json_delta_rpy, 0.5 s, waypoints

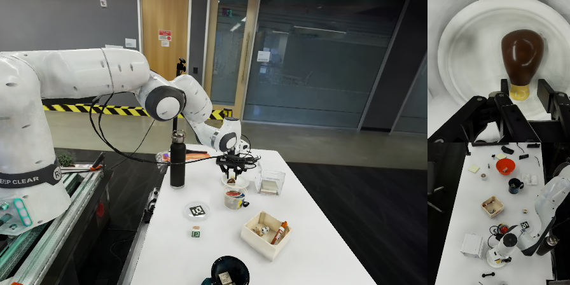R 668 414 18, 17 10 -98, -91 40 -11, 39. Camera 348 -519 615, 19 90 -38, 98 -16 10

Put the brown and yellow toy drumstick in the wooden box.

{"arm": {"position": {"x": 4.1, "y": 0.9, "z": -4.4}, "rotation": {"roll": 0.3, "pitch": -0.4, "yaw": 0.0}}}
